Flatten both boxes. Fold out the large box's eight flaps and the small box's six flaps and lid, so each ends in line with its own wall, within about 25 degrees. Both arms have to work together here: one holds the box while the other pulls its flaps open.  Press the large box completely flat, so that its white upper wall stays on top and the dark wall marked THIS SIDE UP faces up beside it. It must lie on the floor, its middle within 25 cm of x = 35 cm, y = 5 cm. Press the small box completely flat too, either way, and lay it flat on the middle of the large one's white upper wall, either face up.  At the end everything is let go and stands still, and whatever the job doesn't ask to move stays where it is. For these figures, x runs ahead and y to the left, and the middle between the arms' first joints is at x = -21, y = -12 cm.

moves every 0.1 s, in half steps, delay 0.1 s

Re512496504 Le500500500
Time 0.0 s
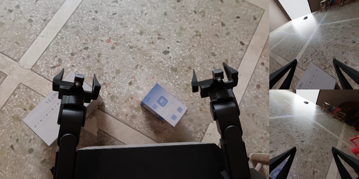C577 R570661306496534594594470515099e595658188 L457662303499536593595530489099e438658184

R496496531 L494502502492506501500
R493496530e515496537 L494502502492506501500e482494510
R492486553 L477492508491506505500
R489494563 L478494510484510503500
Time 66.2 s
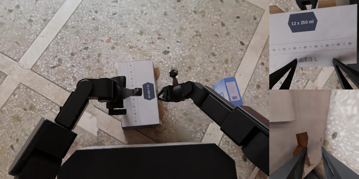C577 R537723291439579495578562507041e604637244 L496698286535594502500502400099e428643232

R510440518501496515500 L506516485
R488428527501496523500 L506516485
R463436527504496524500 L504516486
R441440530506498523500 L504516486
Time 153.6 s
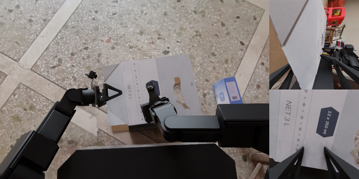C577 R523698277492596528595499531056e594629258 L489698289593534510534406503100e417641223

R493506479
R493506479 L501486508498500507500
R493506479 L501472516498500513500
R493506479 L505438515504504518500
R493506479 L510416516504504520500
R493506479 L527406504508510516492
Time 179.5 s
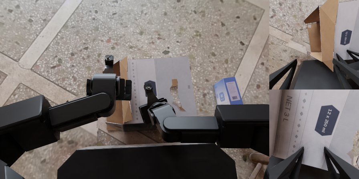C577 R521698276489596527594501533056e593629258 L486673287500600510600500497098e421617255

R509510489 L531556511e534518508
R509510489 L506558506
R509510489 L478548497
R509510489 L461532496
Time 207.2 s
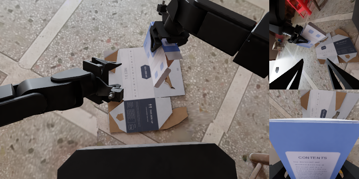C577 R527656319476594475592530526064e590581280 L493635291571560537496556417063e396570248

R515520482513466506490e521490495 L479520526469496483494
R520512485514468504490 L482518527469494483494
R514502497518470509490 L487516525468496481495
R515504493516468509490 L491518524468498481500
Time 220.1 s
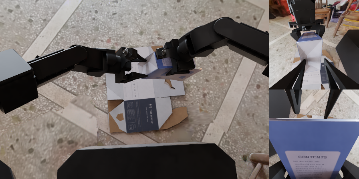C577 R532663307458590492480500598064e605582274 L515655303591542503503501400051e422587268

R511504501 L484494508
R509504501 L485496507
R507504502 L489500506
R505502503 L494500502
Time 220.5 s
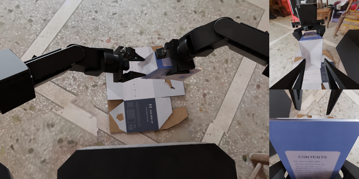C577 R532663307458590492480500598064e605582274 L514654304590542504504501400051e421586268

R505502503 L498500501
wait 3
L506504498
L511506496
L518510496
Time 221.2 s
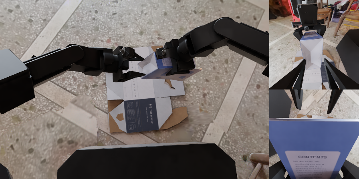C577 R532663307458590492480500598064e605582274 L513654304590543505505502400051e421586268

L524510496
L524512496
L531512492
L532512494
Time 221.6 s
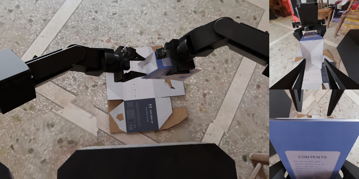C577 R532663307458590492480500598064e605582274 L515655304590542505504502400051e422586268

L528514497
L527512497
L523510494
L521508493
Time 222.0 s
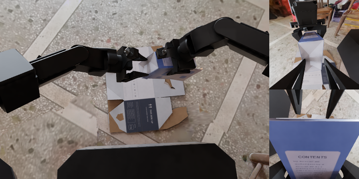C577 R533664308459591492481500598064e605582274 L516656304590543505505502400051e423587269

L521506493
L521506493
L521506493
L518506492
R496496499 L513502494
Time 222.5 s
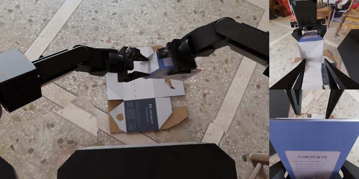C577 R534664308459591492481500598064e606582274 L517656304590543505504502400051e424588269

R495496497 L511502494
R496498499 L508500497
R496498499
R496498499
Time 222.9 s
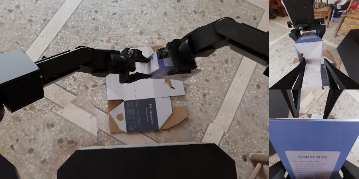C577 R534664308459591492481500598064e606582274 L519657303590543504503502400051e425588270

R496498499
R496498499
hold
hold
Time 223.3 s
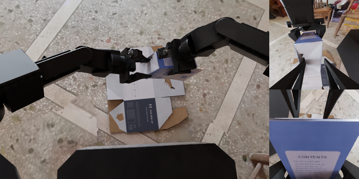C577 R534664308459591492481500598064e606582274 L519657303590542504503502400051e425588270

hold
hold
L501500504
L504502505
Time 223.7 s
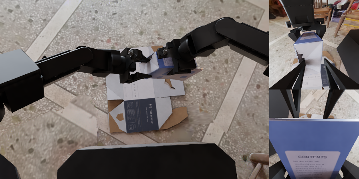C577 R533664308459591492481500598064e606582274 L519657303590542504503501400051e425588270

L506504506
L506504504
L497500497494512500500
L490496489487526500500
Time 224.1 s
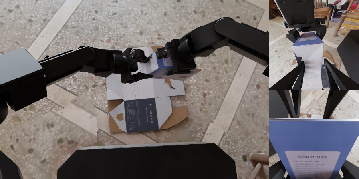C577 R533664307459591492480500598064e605582274 L520657303591542501501500400051e427589271

R504500505 L484496497489528504500
R506500506 L481494500491526503500
R509502508 L480494496497516503500
R508502506 L479494494
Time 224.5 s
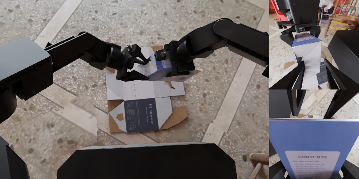C577 R532664306458590491479500598064e605582274 L518656301589541481483491402051e432586273

R508502504 L472490478
R508502506 L465484465
R506502506 L466486450
R506500504 L478490442
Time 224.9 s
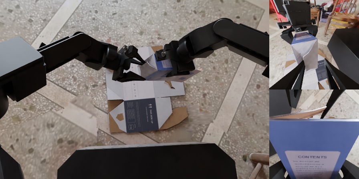C577 R532664306458590490479501598064e605582274 L514655299589543482484493402051e428585272

R504500505 L489494449495506497500
R499498504 L498496463495506497500
R496496501 L490492478496506499500
R497500492 L473488494
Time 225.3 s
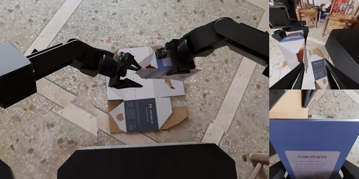C577 R533664308458591492481500598064e605582274 L512653292589541479481491402051e423584270

R497500492 L464488506
R500500494 L460486511
R501500496 L458490514503496503500
L463490510
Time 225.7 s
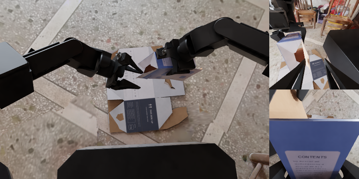C577 R533664308458591492481500598064e605582274 L510652292589541478480490403051e422583269

L467492509
L465490508
L465492508
L467492509
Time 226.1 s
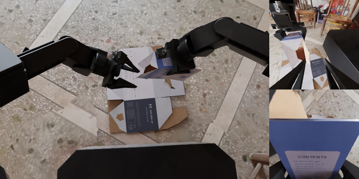C577 R533664308458591492481500598064e605582274 L507650292589541478480490403051e420581268

L475494508
L479496507
L479498507
L479498507
L479498507
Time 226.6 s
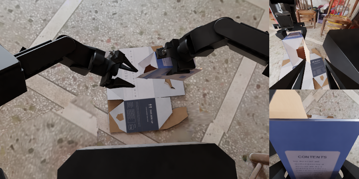C577 R533664308458591492481500598064e605582274 L506650292588541478480490402051e420581268

L485498505
L492498501
hold
hold
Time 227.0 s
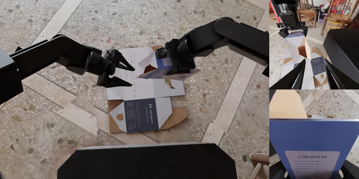C577 R533664308458591492481500598064e605582274 L504649293588542479481491402051e418580267

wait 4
L499500515508484499500
L495498529515470499500
L491492522511466496500
L498494520511468496500
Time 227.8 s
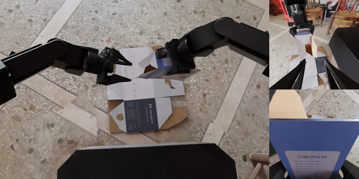C577 R533664308458591492481500598064e605582274 L502650299589544497497499400051e414580264

L507496515511470496500
L508494516513470496500
L506494517513470496500
L506498519513468496500
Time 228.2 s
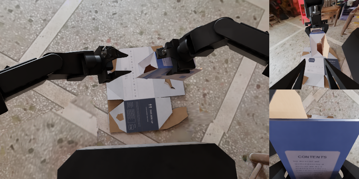C577 R533664308458591492481500598064e605582274 L500649306587543524521512403051e408582259

L538512506507480496500
L560524490501494496500
L564522489
L568516488499506496500
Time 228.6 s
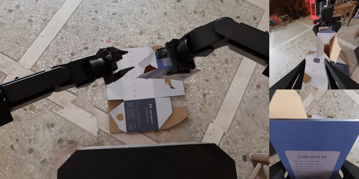C577 R533664308458591492481500598064e605582274 L504652309582541539536517408051e408587259

L551514495
L546516493
L542514494
L528510497
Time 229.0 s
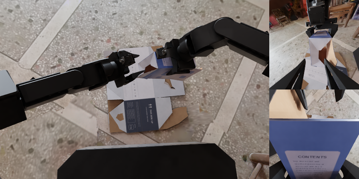C577 R533664308458591492481500598064e605582274 L512654307584540538534516407051e413591262

L526506502
L527508506
L532508506
L531508504
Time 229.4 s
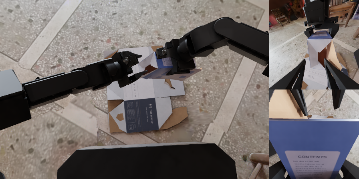C577 R533664308458591492481500598064e605582274 L514655307584540538534516407051e415592263

L529508505
L527508506
L524506502
L519504500
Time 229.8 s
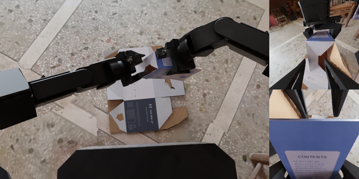C577 R533664308458591492481500598064e605582274 L516656308584540537534516407051e418593264

L515502499
L515502499
L512502498
L508500499
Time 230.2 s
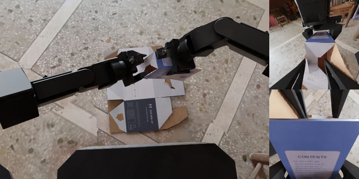C577 R533664308458591492481500598064e605582274 L518656308584540537534516407051e418594265

hold
hold
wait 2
L496498508
L491494516
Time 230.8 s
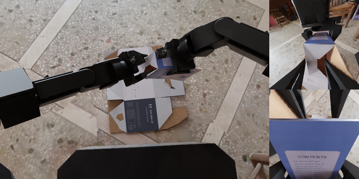C577 R533664308458591492481500598064e605582274 L518656308584540537533516407051e419594265

L480488522
L472482522
L461476530
L451476535
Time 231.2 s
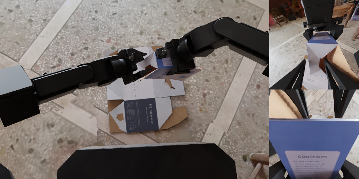C577 R533664308458591492481500598064e605582274 L517655310585540535531514406051e419593265

L445480544503494503500
L443482557503492503500
R501504496 L451486554505488503500
R500504494 L453490549508486504500
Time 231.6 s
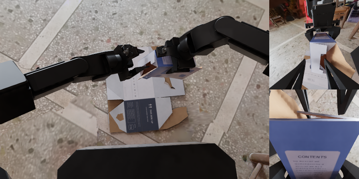C577 R533663310458590494483498598064e605582274 L515653312587539531528512405051e417590264

R498506488 L435482526506488504500
R494504487 L413470506506488504500
R492502490 L406466498506488504500
R496502499 L450478464
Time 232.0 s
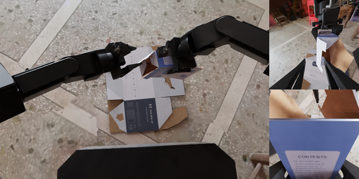C577 R533663308458590492480499598064e606582274 L502650314583540539536515408051e412588261

R499504504 L497490429
R501502504 L518496414499508496500
R503504503 L513508413497506497500
R501502502 L509514425
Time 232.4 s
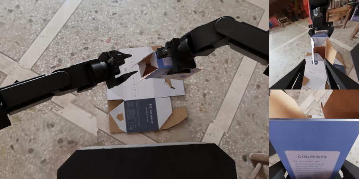C577 R533663308458590492480499598064e606582274 L505648303584538539535517408051e406588257

L509512438
L524516471
L530520515
L522516539
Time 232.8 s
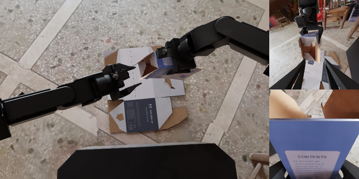C577 R533663308458590492480499598064e606582274 L508650296584539538534516407051e406591256

L506506544
L486500539
L484492528503496503500
L472482499500496500500
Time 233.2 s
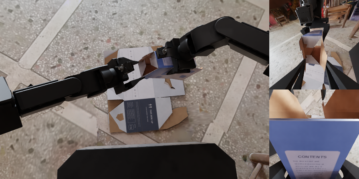C577 R533663308458590492481499598064e606582274 L510653302584540537534515407051e409591258

L452472482497496499500
L451474487485488499500
L465484497473482496500
L491484499473486494500
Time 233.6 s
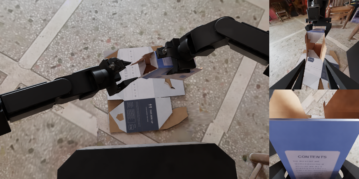C577 R533663308458590492481499598064e606582274 L504652300582543538540505409051e405589255

L492488496471486495500
L491488499473484494500e487504485
L487490500473482494500e487504485
L485494499471482495500
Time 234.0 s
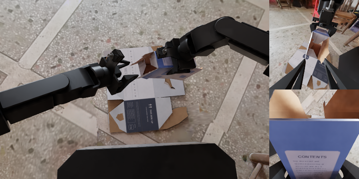C577 R533663308458590492481499598064e606582274 L504650301579548537550483415051e404589255

L482498497472482497500
L484494503473482496500
L485498499471484495500
L484500503471482495500
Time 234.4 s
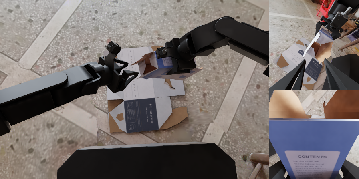C577 R533663308458590492481499598064e606582274 L503650301576554535559463428051e404590254

L485500505472482497500
L487498504472482497500
L489498506471482495500
L493498504471484495500
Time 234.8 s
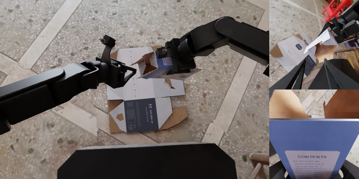C577 R533663308458590492481499598064e606582274 L501651302573560532566446448051e404590254

L496500506472484497500
L501500504473484494500
L504500505473484494500
L502502506471482495500e504530494
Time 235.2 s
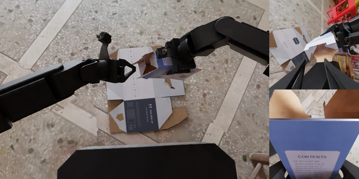C577 R533663308458590492481499598064e606582274 L501651302572564526569433474051e404592254

L503502508471482495500e503538491
L506500504470482491500
L504500507473484494500
L503500509473484496500e511536494
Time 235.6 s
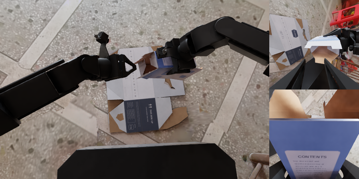C577 R533663308458590492481499598064e606582274 L501652302571567520569427499051e406597253

L504502507472484497500e512546492
L528520509485490494500
L540530512
L539538510
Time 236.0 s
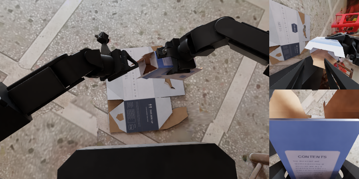C577 R533663308458590492481499598064e606582274 L504654303571568516567427513051e409604253

L521524506e525550492
L510524505e520554485
L520518504498496494500
L520518508
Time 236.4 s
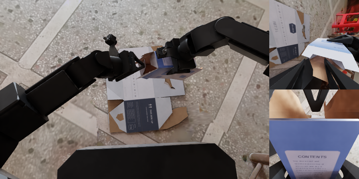C577 R533663308458590492481499598064e606582274 L509660304571568516567427513051e414612253

L513510506
L508512504e517536488
L507514502e518542484
L518510498
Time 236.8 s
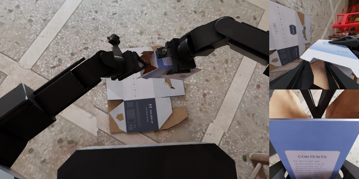C577 R533663308458590492481499598064e606582274 L512662306571569517567427512051e417616253

L512508504
L507510508
L506508506e515520495
L505506503e511518494
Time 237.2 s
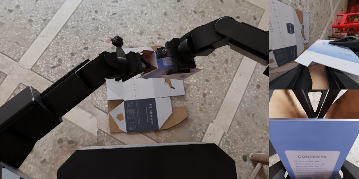C577 R533663308458590492481499598064e606582274 L514664306571569517568427512051e420620252

L506502498
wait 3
L496500501
L496498501
L496500501
hold
L492508503
L488518502
